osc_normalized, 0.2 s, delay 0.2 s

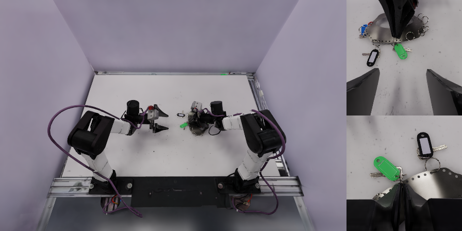R 345 -99 29, 31 82 -48, 93 -36 -1, 2. L 310 43 95, 5 -99 -15, -99 -3 -15, 69. Camera -110 11 854, 52 -1 -86, -1 -100 0

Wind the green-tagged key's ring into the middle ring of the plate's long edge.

[-0.001, 0.001, -0.002, 0.000, 0.000, 0.000, 1.00, 0.000, 0.000, 0.000, 0.000, 0.000, 0.000, -0.52]
